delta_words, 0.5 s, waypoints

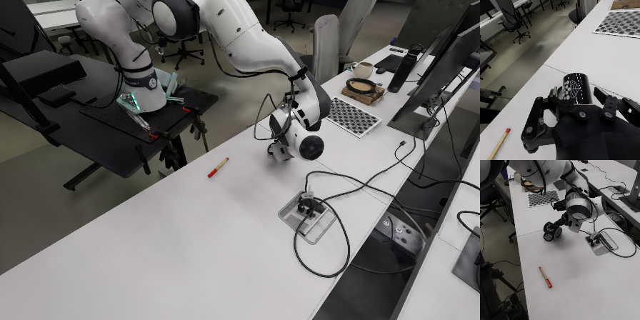R 200 592 671, 2 61 79, 94 24 -22, 87. Camera 681, 0 73 68, 100 0 0

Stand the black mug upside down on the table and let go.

R right 1 down 43 near 9 tipaway 7 cw 3 tipright 2 open 1
